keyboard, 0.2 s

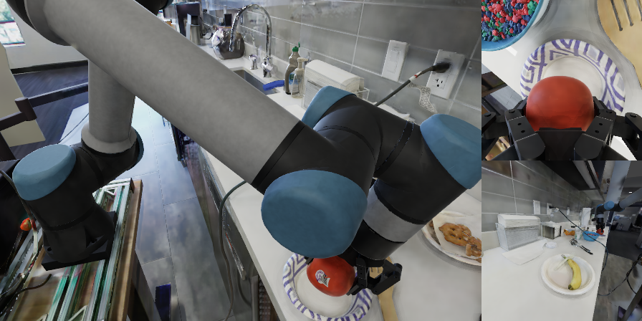R 137 425 281, -30 95 11, 77 31 -55, 69. Camera 490, -2 55 83, 100 4 0

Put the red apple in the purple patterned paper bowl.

> f12 x40
